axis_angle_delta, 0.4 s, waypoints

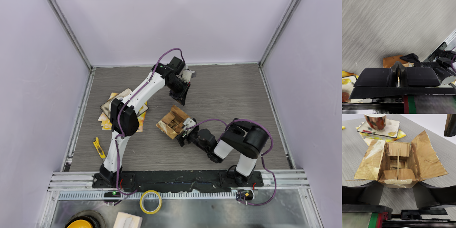R 246 -26 44, 68 70 -22, 73 -68 11, 81. L 352 -42 152, 6 -52 -85, -64 -68 37, 0. Camera -178 -1 944, 50 3 -86, -1 -100 -3

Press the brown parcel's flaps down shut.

right position: 0.0 0.0 0.0; rotation: 0.83 -0.44 0.34 0.3; gripper: 4.0
left position: 0.0 -0.5 -4.0; rotation: 0.54 0.83 0.11 3.4
